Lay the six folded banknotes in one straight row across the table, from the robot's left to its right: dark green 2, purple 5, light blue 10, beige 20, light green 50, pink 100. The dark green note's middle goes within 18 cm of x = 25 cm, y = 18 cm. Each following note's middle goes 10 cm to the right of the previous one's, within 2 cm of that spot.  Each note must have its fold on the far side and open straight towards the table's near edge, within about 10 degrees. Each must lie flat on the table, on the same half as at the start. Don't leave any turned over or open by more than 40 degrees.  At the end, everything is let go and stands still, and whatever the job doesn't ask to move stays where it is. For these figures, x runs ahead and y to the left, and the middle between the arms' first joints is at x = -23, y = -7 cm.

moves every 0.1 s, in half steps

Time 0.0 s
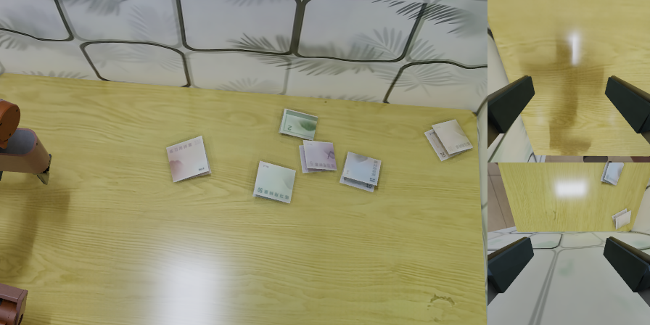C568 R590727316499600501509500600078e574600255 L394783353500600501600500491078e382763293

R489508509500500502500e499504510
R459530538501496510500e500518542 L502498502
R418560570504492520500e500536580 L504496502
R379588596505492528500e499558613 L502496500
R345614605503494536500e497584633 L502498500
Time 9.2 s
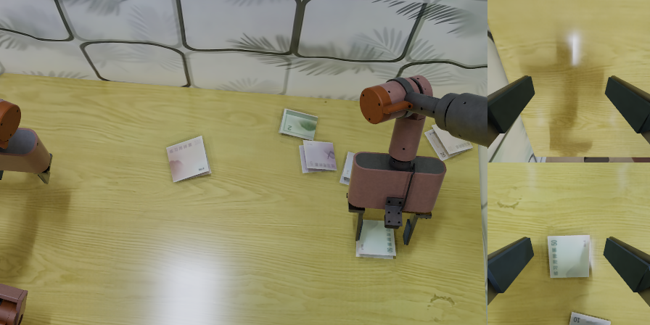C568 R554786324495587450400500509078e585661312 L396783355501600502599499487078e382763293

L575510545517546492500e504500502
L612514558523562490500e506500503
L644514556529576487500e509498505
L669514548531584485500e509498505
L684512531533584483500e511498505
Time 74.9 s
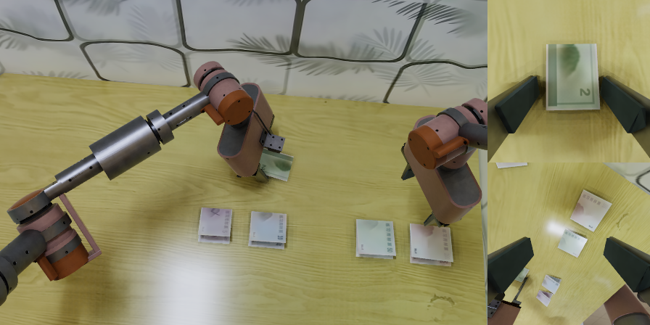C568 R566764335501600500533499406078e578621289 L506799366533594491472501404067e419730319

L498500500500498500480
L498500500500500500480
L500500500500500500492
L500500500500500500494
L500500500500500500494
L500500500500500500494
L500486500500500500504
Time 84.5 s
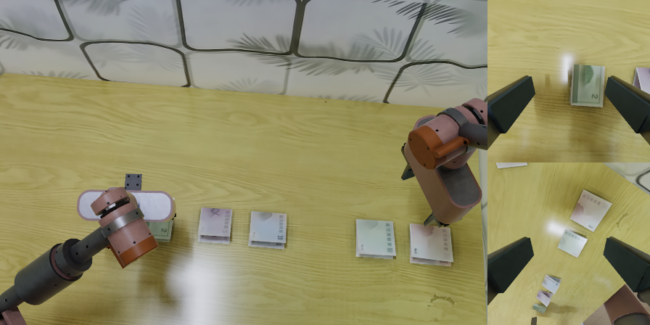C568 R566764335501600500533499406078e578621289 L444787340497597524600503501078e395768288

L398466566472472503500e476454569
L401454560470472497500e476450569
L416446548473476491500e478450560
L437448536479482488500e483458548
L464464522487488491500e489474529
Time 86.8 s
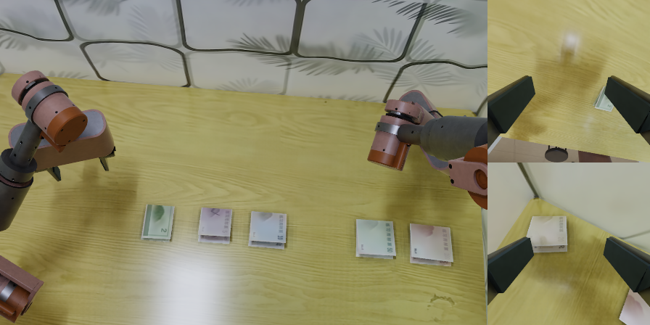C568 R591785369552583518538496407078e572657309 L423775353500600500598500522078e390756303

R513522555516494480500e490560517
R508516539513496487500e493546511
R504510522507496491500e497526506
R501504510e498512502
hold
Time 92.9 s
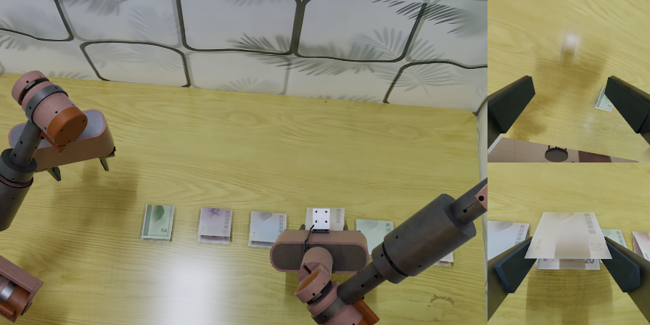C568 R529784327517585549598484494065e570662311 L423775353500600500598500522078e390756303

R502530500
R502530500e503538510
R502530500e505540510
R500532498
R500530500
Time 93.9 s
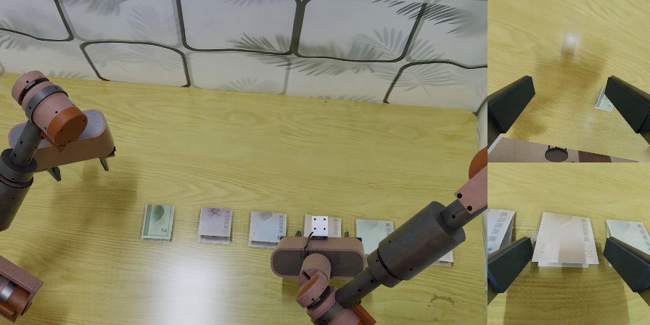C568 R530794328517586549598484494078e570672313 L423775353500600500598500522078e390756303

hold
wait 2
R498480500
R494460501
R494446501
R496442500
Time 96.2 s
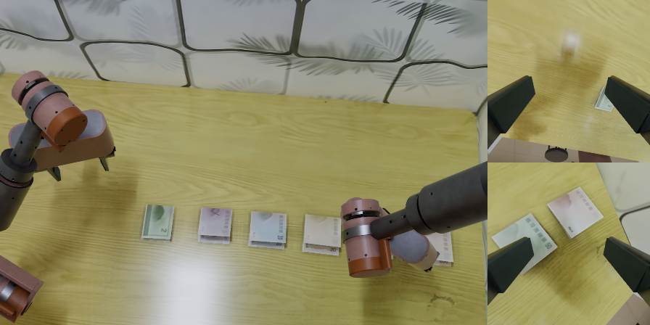C568 R565783319541591503570471434078e574644305 L423775353500600500598500522078e390756303

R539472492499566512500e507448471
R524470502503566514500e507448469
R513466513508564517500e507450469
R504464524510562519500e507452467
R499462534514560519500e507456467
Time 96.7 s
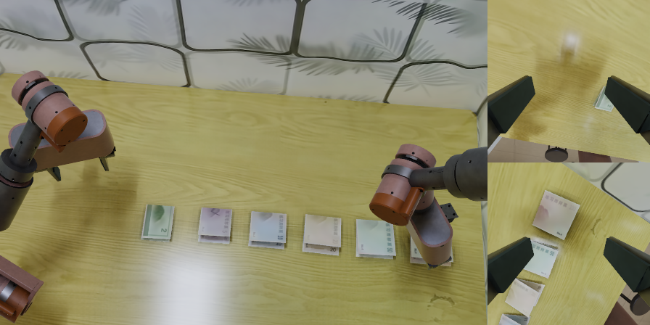C568 R569775320524596488526482405078e576631297 L423775353500600500598500522078e390756303

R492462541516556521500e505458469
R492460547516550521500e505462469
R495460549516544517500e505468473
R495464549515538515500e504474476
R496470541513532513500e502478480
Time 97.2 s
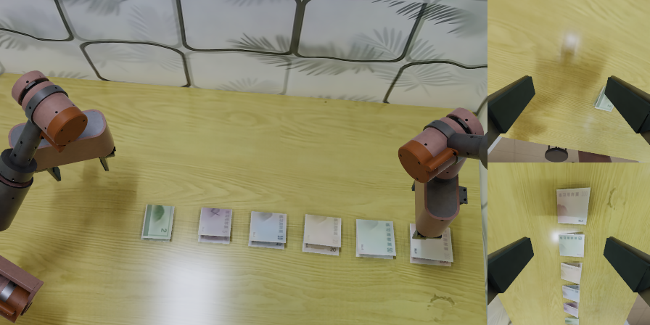C568 R566766331504600496487496401078e577623290 L423775353500600500598500522078e390756303

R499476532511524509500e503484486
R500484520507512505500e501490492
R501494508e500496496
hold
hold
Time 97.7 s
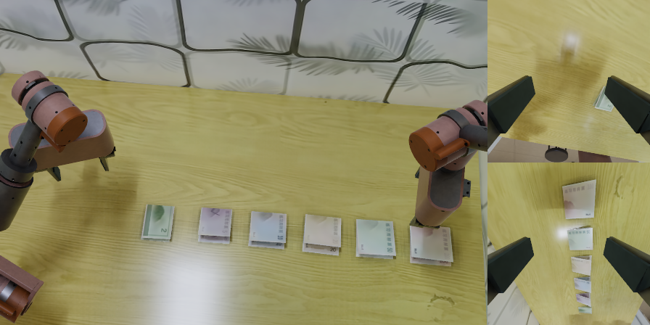C568 R566764334500600500479500402078e578621288 L423775353500600500598500522078e390756303

hold
hold
hold
hold
hold
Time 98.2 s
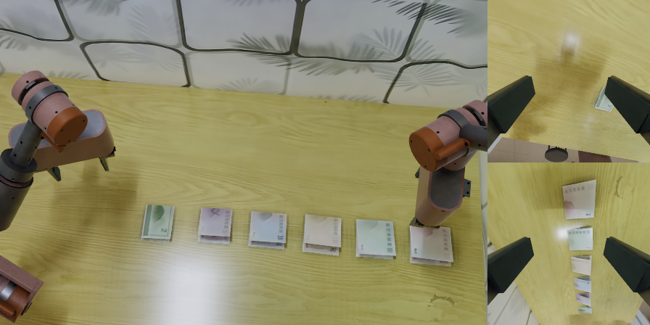C568 R566764334500600500479500402078e578621288 L423775353500600500598500522078e390756303

hold
hold
hold
hold
hold
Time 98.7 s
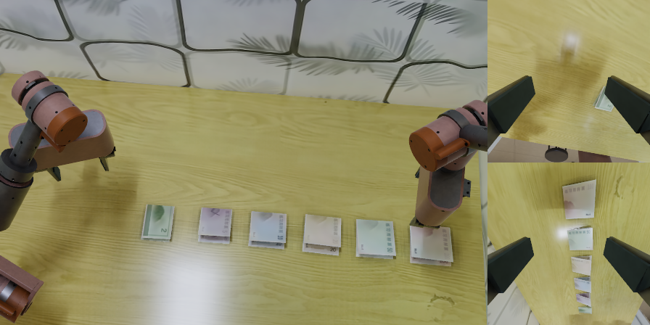C568 R566764334500600500479500402078e578621288 L423775353500600500598500522078e390756303

done
